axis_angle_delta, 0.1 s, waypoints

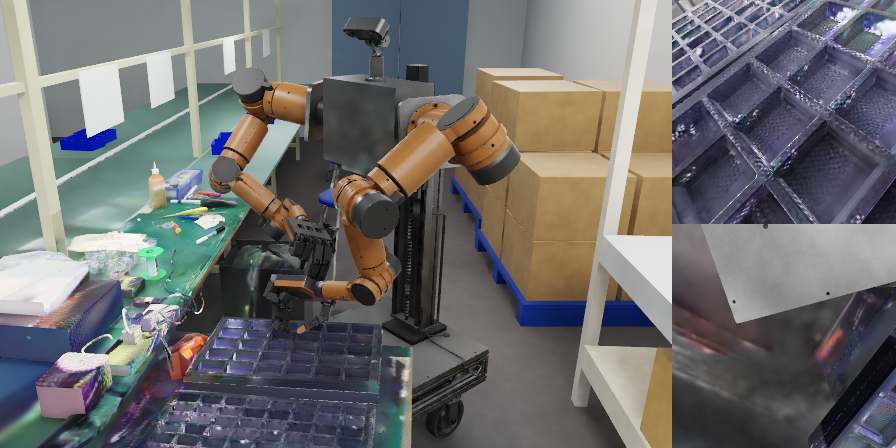R 270 -2 -34, 11 2 -99, -84 -54 -10, 55, tips -96 -74 149, -108 -131 154, -82 -146 151, -38 -91 41, -19 -109 34. L 450 114 -112, 41 19 -89, 63 -76 13, 27, tips -98 80 143, -88 105 147, -64 120 143, -37 91 41, -19 109 34. Base. Camera 1282 1382 766, -58 -74 -34, -78 62 0

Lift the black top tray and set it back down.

right position: 0.0 0.0 0.1; rotation: 0.70 0.04 -0.72 0.1; gripper: 5.4; thumb: 0.0 -0.1 -0.1; index: -0.1 -0.1 0.0; middle: -0.1 -0.1 0.0; ring: 0.0 0.0 0.1; little: 0.0 0.0 0.1
left position: 0.0 0.0 0.4; rotation: -0.10 0.32 0.94 0.2; gripper: 2.6; thumb: 0.0 0.0 0.0; index: 0.0 0.0 0.0; middle: 0.0 0.1 0.0; ring: 0.0 0.0 0.1; little: 0.0 0.0 0.0
base: 0.0 0.0 0.0
